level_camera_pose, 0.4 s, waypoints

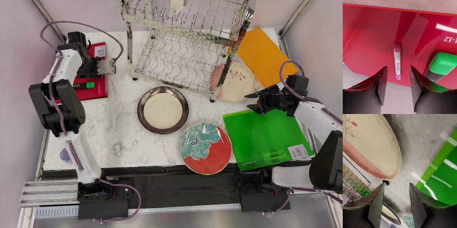R 339 751 340, -22 83 51, 31 56 -77, 40. L -388 770 488, -9 96 28, 7 28 -96, 35. Camera 815, 1 94 35, 100 -1 0
R585688335478583551531556423040 L403692372491596528507528404035

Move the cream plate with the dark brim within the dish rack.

L410680366503597525530523407035
